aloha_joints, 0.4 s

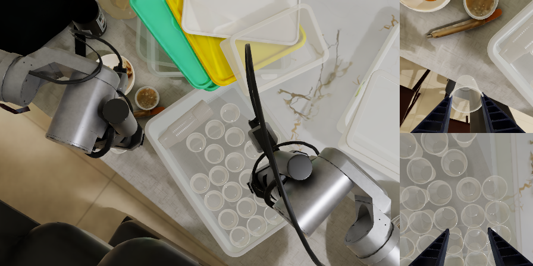R joints -64 -53 59 -121 -68 82 -71, 325 -84 98, 13 22 -97, 87 -50 0, 55. L joints -56 79 -56 -142 80 84 -10, 212 211 119, 0 1 -100, 38 -93 -1, 41. Camera 194 7 965, 14 8 -99, 51 -86 0
[-0.976, 1.385, -0.977, -2.478, 1.398, 1.473, -0.178, 0.39, -1.120, -0.919, 1.023, -2.103, -1.181, 1.435, -1.237, 0.53]

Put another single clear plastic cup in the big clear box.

[-1.174, 0.913, -1.041, -2.245, 1.358, 1.663, -0.235, 0.37, -0.749, -1.427, 0.880, -2.360, -1.211, 1.065, -1.461, 0.53]
